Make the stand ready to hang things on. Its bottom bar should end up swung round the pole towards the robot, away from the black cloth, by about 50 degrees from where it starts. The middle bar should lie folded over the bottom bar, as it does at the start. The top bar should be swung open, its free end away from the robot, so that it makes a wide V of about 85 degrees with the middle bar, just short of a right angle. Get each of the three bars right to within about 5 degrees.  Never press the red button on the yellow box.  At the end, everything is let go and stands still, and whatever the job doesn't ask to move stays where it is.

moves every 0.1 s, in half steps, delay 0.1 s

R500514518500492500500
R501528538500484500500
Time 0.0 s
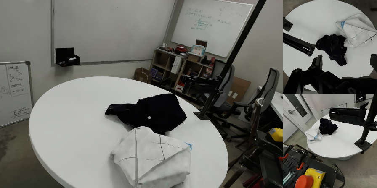C524 R575464351499600505445504417087e667395271

R499546563500474500500
R499558581498468498500
R498562585498464498500
R496564586500464498500
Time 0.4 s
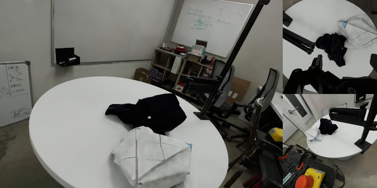C524 R575470358498600504454503411087e665394274

R494562586500462498500
R492560588500462498500
R492544570501468496500
R492542574503468496500
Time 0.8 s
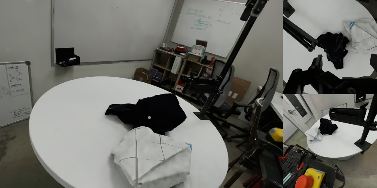C524 R576480369498600502469502405087e658392281

R489544577502466498500
R490550585502464498500
R492542574500472498500
R492546574500470498500
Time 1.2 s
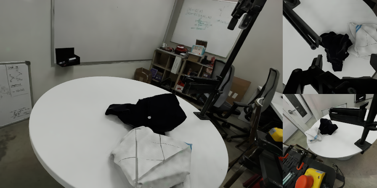C524 R576487377498600502482502402087e653391287

R488550575500468498500
R487556581500464500500
R486546569500472500500
R486550571500472500500
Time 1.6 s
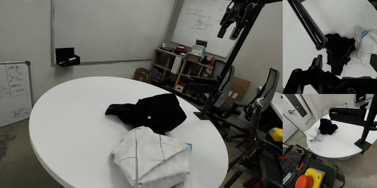C524 R576496387500600502498502400087e645391295

R484554572500468500500
R485562579498464502500
R487550567498472502500
R489558567500472500500
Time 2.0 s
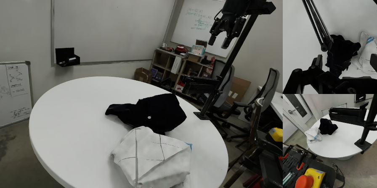C524 R576503394500600501511501401087e638393301

R489560567500470500500
R491562565500470500500
R493558564500474500500
R495540552500482502500
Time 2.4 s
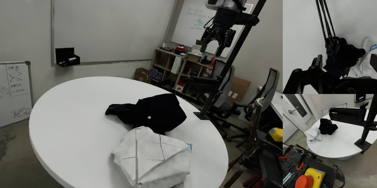C524 R575513401501600500527500404087e630396308

R492532541502484502500
R491526533502484502500
R492524529502486502500
R492524527501486504500
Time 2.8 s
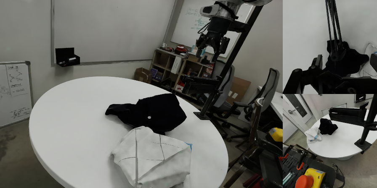C524 R575519405502600500534499406087e625398313

R492522525501488504500
R493520523501490504500
R493518523502490502500
R491516523500490502500
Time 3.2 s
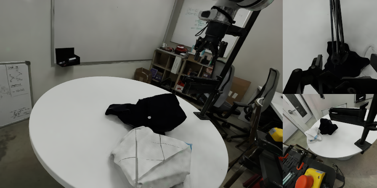C524 R576522406502600500539499408087e623399315

R491514521499492504500
R491510521501494504500
R491504519
R492500517
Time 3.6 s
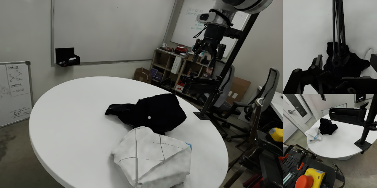C524 R576525407502600500541499409087e622400316

R492498515
R492498515
R494498513
R495500509
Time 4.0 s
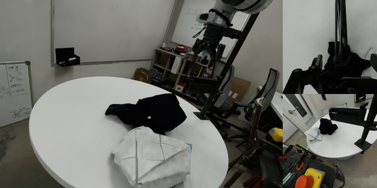C524 R575525408501600500542500409087e622401316

R497502506
hold
hold
hold
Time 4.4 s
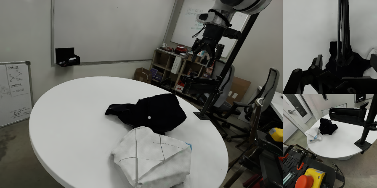C524 R575525409500600501542500409087e621401317

hold
hold
R500524500500500500488
R500552500500500500488
R502574500500500500478
